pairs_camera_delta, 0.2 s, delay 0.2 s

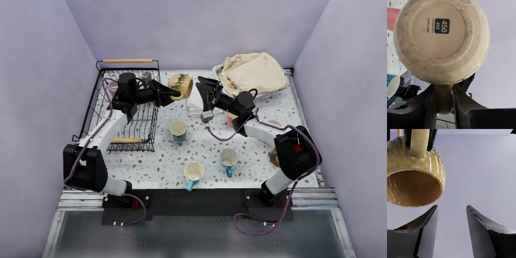R 19 -178 824, -92 -39 -1, 15 -33 -93, 42. L -66 -136 839, 87 -28 40, 9 -71 -70, 17. Camera 957, -1 -49 -87

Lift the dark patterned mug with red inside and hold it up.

R: position x=+69 y=+29 z=+4 rotation rx=-20.0 ry=+2.8 rz=+5.1 grip=-1 | L: position x=-49 y=-3 z=+3 rotation rx=+4.0 ry=-15.3 rz=+1.1 grip=-17
